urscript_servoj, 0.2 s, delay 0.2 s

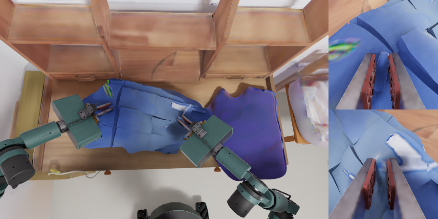R joints 155 -100 35 107 -9 -71 -156, 672 -32 159, 72 53 -45, 59 -81 0, 9. L joints -152 -57 127 -120 -54 54 13, 740 212 167, 42 -75 -50, -87 -49 -1, 10. Base. Camera 562 64 788, 24 -6 -97, -11 -99 3
servoj([2.7108, -1.7516, 0.6158, 1.8708, -0.1562, -1.2431, -2.7201]) # right
rq_move(227) # right
servoj([-2.6469, -0.9884, 2.2142, -2.0974, -0.9477, 0.9341, 0.2241]) # left
rq_move(224) # left
set_base([0.000, 0.000, 0.0000])

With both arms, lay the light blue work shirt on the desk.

servoj([2.6906, -1.6850, 0.5583, 1.7921, -0.1074, -1.2375, -2.6700]) # right
rq_move(255) # right
servoj([-2.5329, -1.0511, 2.2468, -2.0513, -0.8114, 0.9461, 0.2637]) # left
rq_move(255) # left
set_base([0.000, 0.000, -0.0017])
